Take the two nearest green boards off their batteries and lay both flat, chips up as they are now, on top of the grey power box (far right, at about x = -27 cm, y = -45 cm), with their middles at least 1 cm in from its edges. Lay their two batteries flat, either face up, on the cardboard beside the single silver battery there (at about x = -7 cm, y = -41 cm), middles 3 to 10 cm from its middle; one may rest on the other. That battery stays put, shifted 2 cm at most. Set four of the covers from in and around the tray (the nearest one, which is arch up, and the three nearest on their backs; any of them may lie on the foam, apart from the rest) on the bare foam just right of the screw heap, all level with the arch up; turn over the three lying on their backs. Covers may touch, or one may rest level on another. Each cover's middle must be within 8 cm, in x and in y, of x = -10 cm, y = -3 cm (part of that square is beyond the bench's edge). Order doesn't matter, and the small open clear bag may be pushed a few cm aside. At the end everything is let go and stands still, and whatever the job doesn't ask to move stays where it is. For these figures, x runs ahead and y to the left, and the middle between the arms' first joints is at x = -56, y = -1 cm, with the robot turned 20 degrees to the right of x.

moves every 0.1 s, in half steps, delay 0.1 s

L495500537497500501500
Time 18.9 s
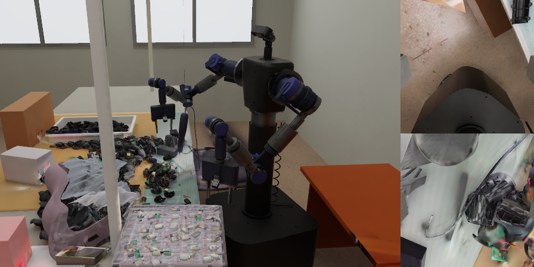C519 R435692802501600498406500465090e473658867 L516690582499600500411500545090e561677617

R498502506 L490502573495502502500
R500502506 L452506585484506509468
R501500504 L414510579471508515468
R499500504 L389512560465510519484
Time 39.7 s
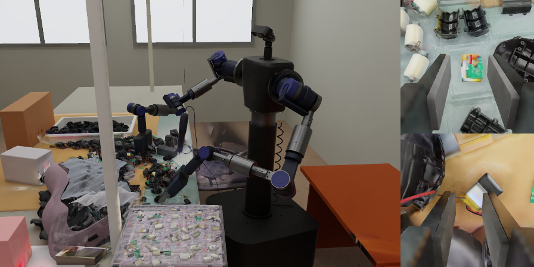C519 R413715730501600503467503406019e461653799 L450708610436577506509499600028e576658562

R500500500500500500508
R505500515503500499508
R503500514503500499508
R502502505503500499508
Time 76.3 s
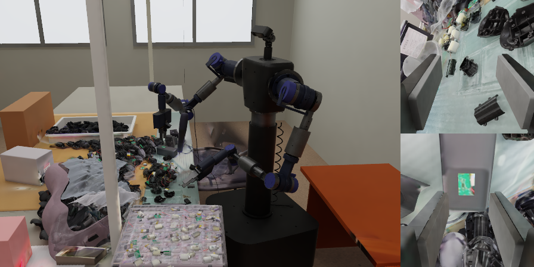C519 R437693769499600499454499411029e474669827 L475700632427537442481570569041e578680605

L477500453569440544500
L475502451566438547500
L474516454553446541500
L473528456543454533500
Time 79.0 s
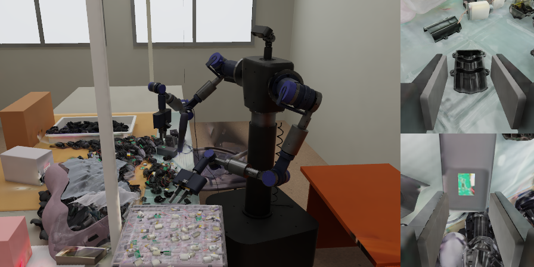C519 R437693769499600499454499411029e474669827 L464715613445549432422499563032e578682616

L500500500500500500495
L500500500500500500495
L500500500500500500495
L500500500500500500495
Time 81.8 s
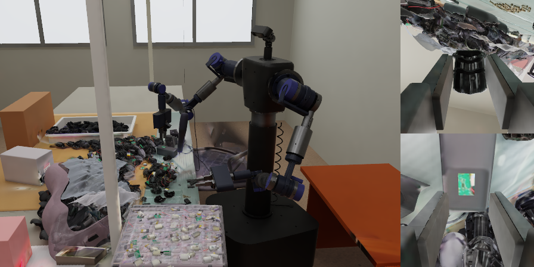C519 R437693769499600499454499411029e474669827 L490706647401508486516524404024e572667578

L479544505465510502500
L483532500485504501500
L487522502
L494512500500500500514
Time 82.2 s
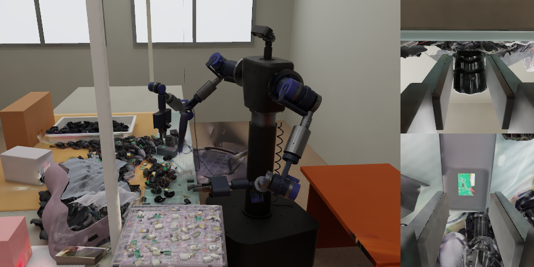C519 R437693769499600499454499411029e474669827 L486714648400505492508500400024e569667579

L497502501499500502512
hold
hold
hold
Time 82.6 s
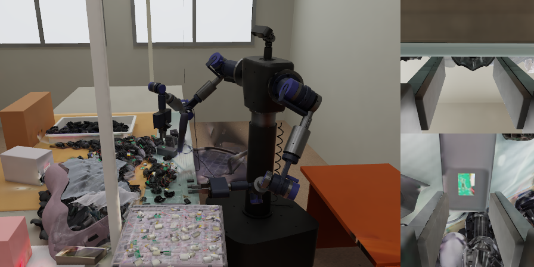C519 R437693769499600499454499411029e474669827 L486715648400504492508500400037e568667579

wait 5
L511478498512504496500
L525454496524508494500
L518456485554514481505
L508468477579520469505
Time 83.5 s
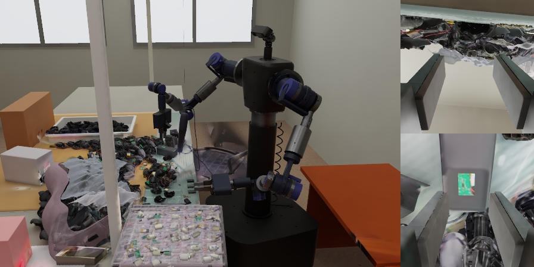C519 R437693769499600499454499411029e474669827 L489710648401510498503515401038e570662572

L499474468584518462500
L495480466582514455500
L491484465579506448500
L490486464574502444500e558396417
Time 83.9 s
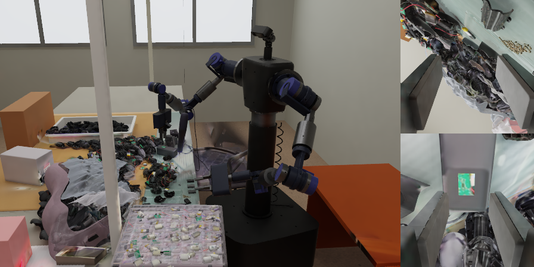C519 R437693769499600499454499411029e474669827 L489706644409534523508571430041e577642549

L489486466569496438500e555408435
L490490462565490432500
L488488464558482428500
L485486465551476423500
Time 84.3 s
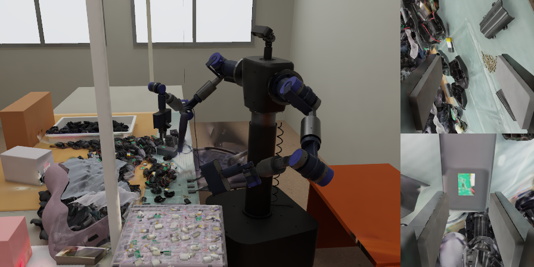C519 R437693769499600499454499411029e474669827 L488704637429557542550582473041e584623536

L481484465542466419500
L478480460535460415500
L487488459532444399500
L489484455532430384500e392420527
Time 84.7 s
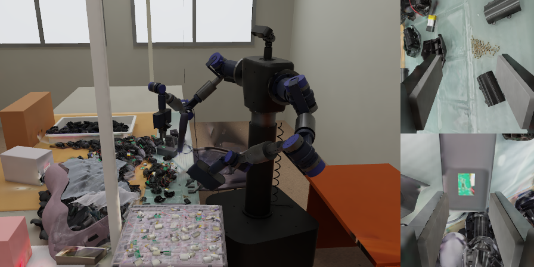C519 R437693769499600499454499411029e474669827 L484704629449573545582557501041e575608534

L489488460523428389500e393442536
L497498473518430398500e393462544
L505504504515454429500e418484538
L503512522509482469500e454504526
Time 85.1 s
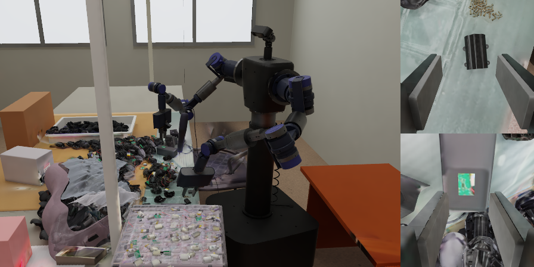C519 R437693769499600499454499411029e474669827 L481706620476590538592508538041e561601538

L498510512502496494500
L501506503
hold
hold
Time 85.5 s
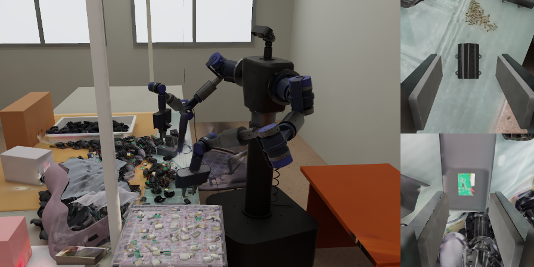C519 R437693769499600499454499411029e474669827 L481708623482590539590499543041e556601541

hold
L498518506
L494536511500502500500
L496538511
L497532509
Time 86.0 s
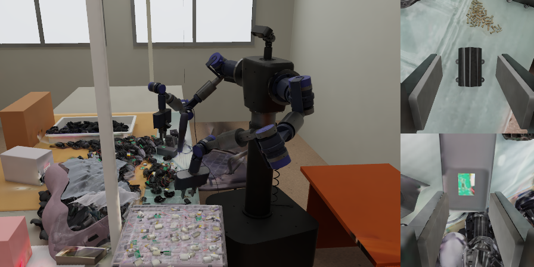C519 R437693769499600499454499411029e474669827 L480712624482590539591500542041e555603542

L498522506
L501514503e501518503
L501506503e504514501
hold
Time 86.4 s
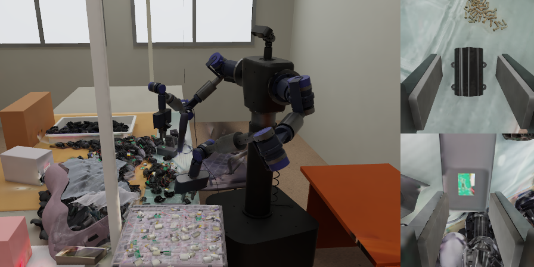C519 R437693769499600499454499411029e474669827 L480717625483590539591499542041e553606544

hold
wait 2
L498500499
L496500499
L498500499500500500495
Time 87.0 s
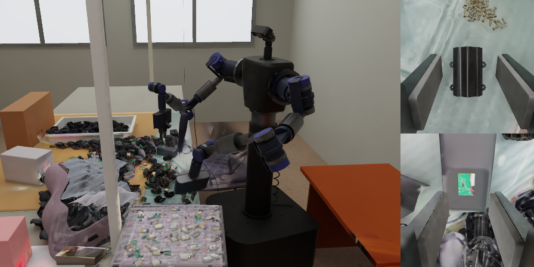C519 R437693769499600499454499411029e474669827 L480717625483590539591499542041e553607544

L500500500500500500495
L501500498500500500495
L500500500500500500495
L500500500500500500495
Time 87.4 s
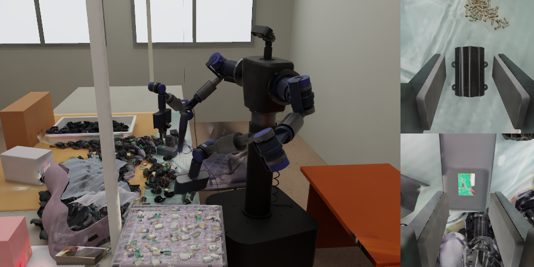C519 R437693769499600499454499411029e474669827 L480717625483590539591499542035e553607544

L500500500500500500495
L500500500500500500495
L500500500500500500495
L500500500500500500495
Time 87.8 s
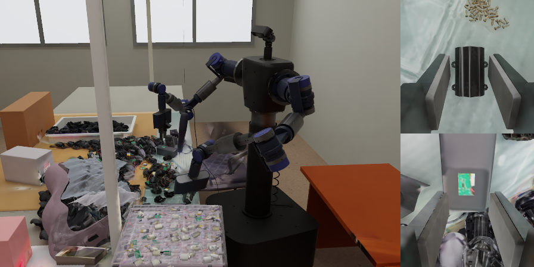C519 R437693769499600499454499411029e474669827 L480717625483590539591499542028e553607544

L500500500500500500495
L500500500500500500495
L500500500500500500495
L500500500500500500495
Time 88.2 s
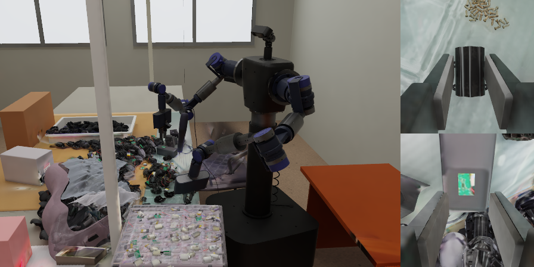C519 R437693769499600499454499411029e474669827 L480717625483590539591499542023e553607544

L500500500500500500495
L500500500500500500495
L501480498500500500507
L503462497
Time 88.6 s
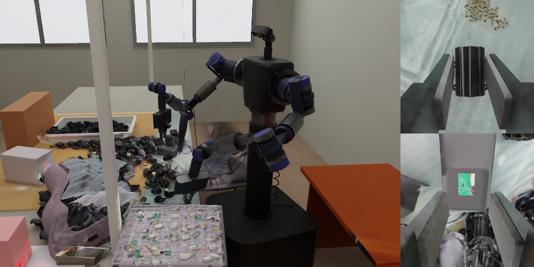C519 R437693769499600499454499411029e474669827 L480716625483591539591499542023e553606544

L497452531500470500500
L491452565500438500500
L487462593499416502500e476562532
L485472607499396502500e448604568
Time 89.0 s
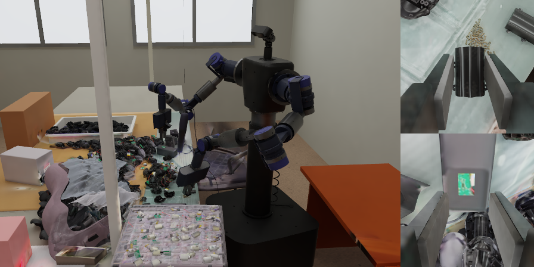C519 R437693769499600499454499411029e474669827 L479708631474591532576498565023e552607545

L483478624501380504500e413628615
L478476637500368506500e385636669
L474492629502386507500e397624680
L477510617504412508500e421604671
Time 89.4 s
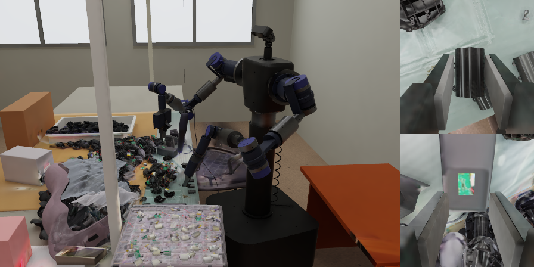C519 R437693769499600499454499411029e474669827 L476706649461592507520501598023e540623561

L490528569501462504500e468564599
L493534519500494500500
L496520499
L500506500
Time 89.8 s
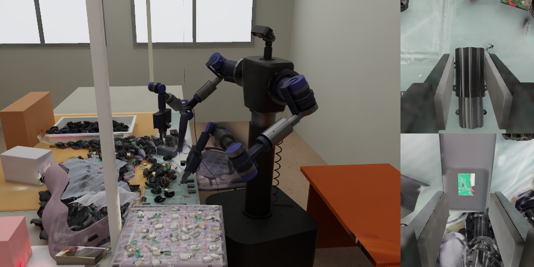C519 R437693769499600499454499411029e474669827 L474710661458591497492500600023e532636580

hold
hold
L496518499
L492538497
L494530498
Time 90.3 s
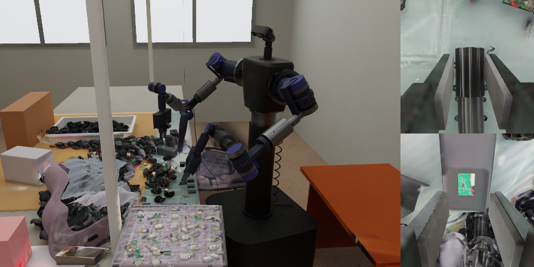C519 R437693769499600499454499411029e474669827 L473713660458591497492499600023e533637580

L498516499
L498506499500500500514e507514505
L500502500500500500511e507514505
hold
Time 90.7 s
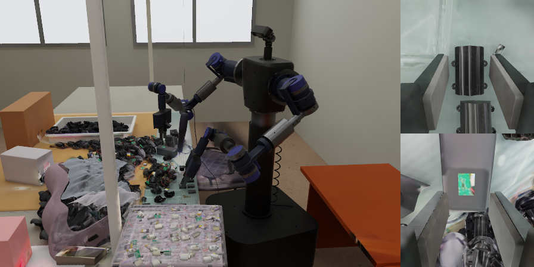C519 R437693769499600499454499411029e474669827 L472717660458591497492500600033e534639580

hold
hold
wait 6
R486500467 L502486501
R472500437 L506472500
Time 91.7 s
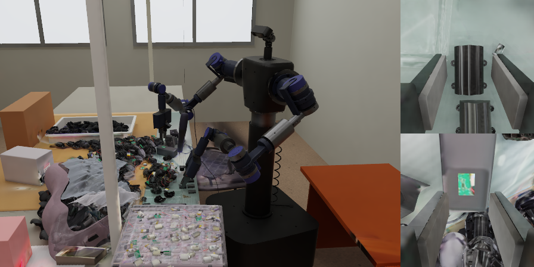C519 R436693769500600499454499411029e473669825 L472716660458591497492500600034e535639580

R458498404500496500500 L513452494
R450500386500492500500 L517434489
R446500378498490499500 L516434457e524498464
R446498378499490502500 L517438425e543502441
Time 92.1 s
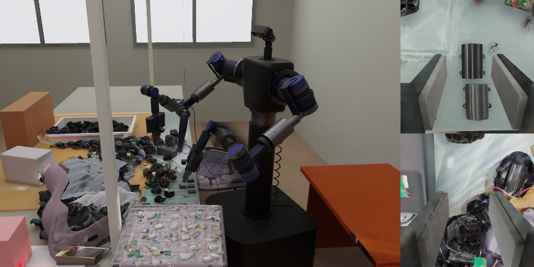C519 R427694749501600500457500410029e468662810 L475705658458591497493500600034e535636576

R448498379499490502500 L516462404
R448498379500490500500 L510478395
R453524389500490500500 L506488413
R458550400500492500500 L504492436e550510463
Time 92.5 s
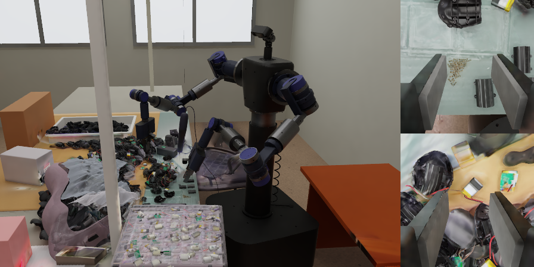C519 R416695724500600499463499407029e463651791 L477698638458591497492500600034e545634563

R478564443 L503496469e532522488
R494562481 L505502491
R501538498
R502510501
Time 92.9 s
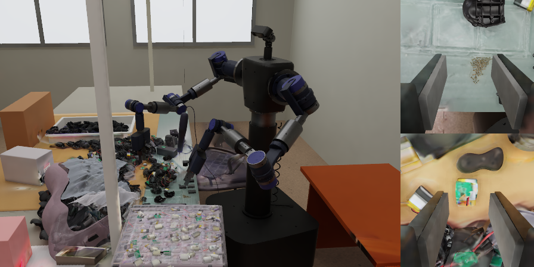C519 R412707714501600499465500406029e464646782 L478697632458591497492500600034e551636558

hold
hold
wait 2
R495512502
R492524504500502500500
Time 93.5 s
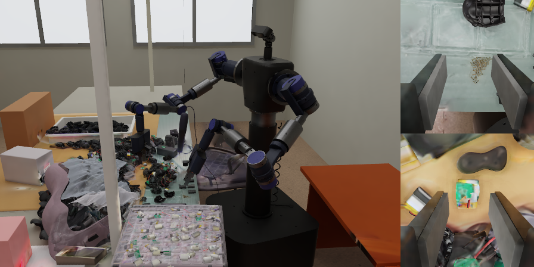C519 R412708714500600499466500406029e464646783 L478697632458591497492500600034e551636558

R495532502
R499536502
R500526500
R500516500
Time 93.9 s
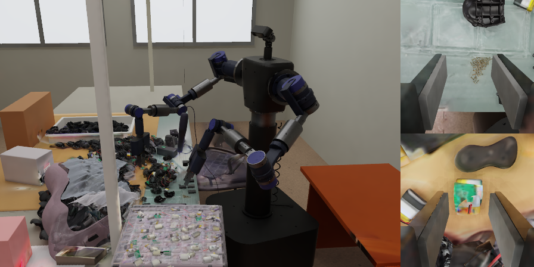C519 R411714715500600499464499407029e465647783 L478697632458591497492500600034e551636558

R500508500
Re508506496
Re508506496
hold
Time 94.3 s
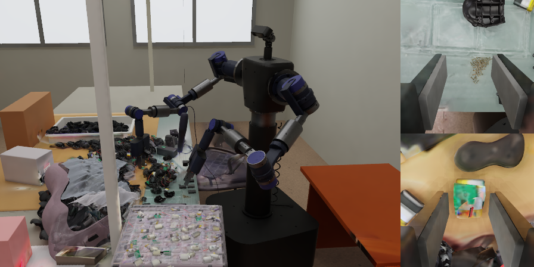C519 R411716715500600500464500407029e465648783 L478697632458591497492500600034e551636558

hold
hold
R500500500500500500495
R500500500500500500495
R500500500500500500495
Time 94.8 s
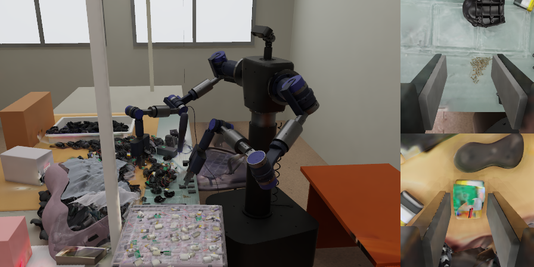C519 R411716715500600500464500407026e466648782 L478697632458591497492500600034e551636558

R500500500500500500495
R500500500500500500495
R501500498500500500495
R500500500500500500495
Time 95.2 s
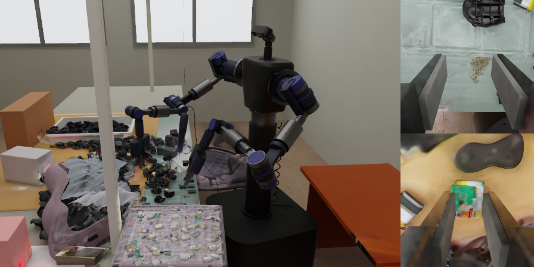C519 R411716715500600500464500407020e466648782 L478697632458591497492500600034e551636558

hold
hold
R500500500500500500507
hold
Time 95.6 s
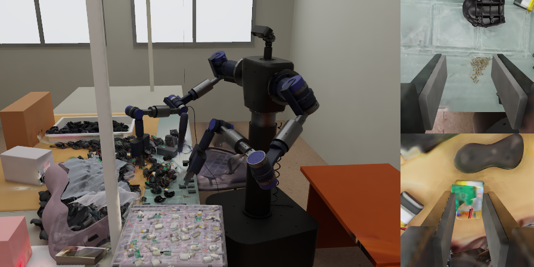C519 R411716715500600500464500407019e466648782 L478697632458591497492500600034e551636558

hold
hold
R500482500
R500466500
R502438505
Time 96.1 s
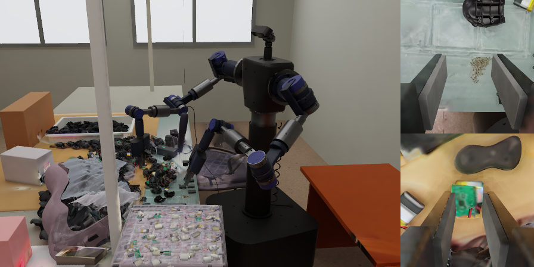C519 R411714714500600499465500406019e465648783 L478697632458591497492500600034e551636558

R505414508500502500500
R525414541499506502500
R546424572499506502500
R564464600500508500500
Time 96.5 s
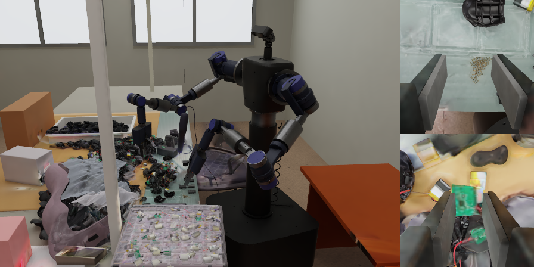C519 R415697720499600499463499407019e465649787 L478697632458591497492500600034e551636558

R571490609500508500500
R574504614501508498500
R574504614501508498500
R574506614500506500500
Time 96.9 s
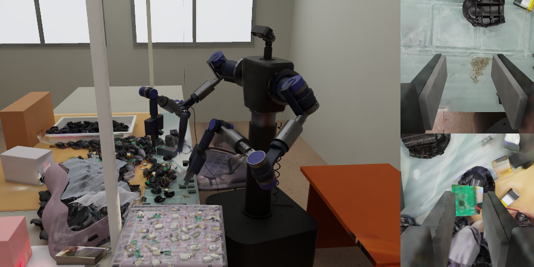C519 R430693742499600499458499409019e470663804 L478697632458591497492500600034e551636558

R572508611500506500500
R559528589
R544546567503504499500
R523550536
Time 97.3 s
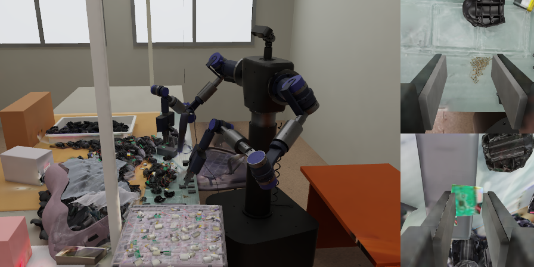C519 R443697762500600499455499411019e479672820 L478697632458591497492500600034e551636558

R507546511
R502532501
R502518501
R500506500500500500514
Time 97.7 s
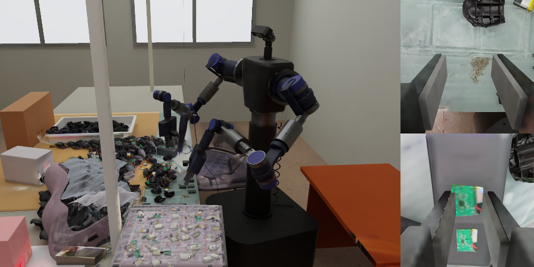C519 R446705765501600499454500411019e484675826 L478697632458591497492500600034e551636558

R500502500500500500510
hold
hold
hold
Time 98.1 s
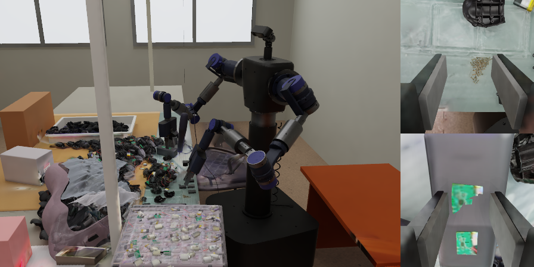C519 R446705765501600499454500411029e484676826 L478697632458591497492500600034e551636558

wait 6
R500484500
R500468500
R500442500
R498424499
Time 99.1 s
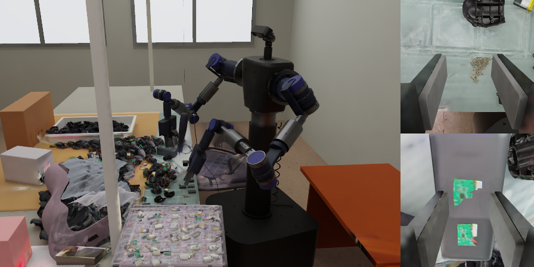C519 R445701765500600500454500411029e482674824 L478697632458591497492500600034e551636558

R499426497
R499462497e470482500 Le499500502
R498466499e471480502
R499474502
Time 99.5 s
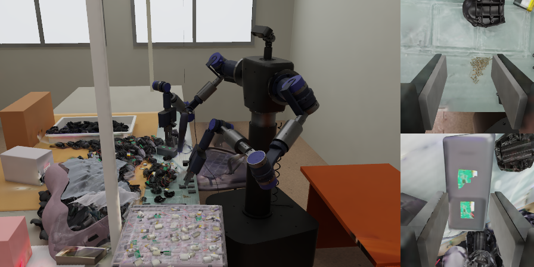C519 R445689765500600500454500411029e476670821 L478697632458591497492500600034e551636558

R501490498
hold
hold
hold
